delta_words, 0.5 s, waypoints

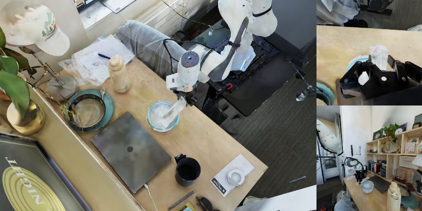R 112 1080 568, 1 100 1, 73 0 -68, 48. Camera 1219, -1 89 45, 100 1 0

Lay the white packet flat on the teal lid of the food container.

R left 30 down 29 near 8 tipnear 1 cw 3 close 39
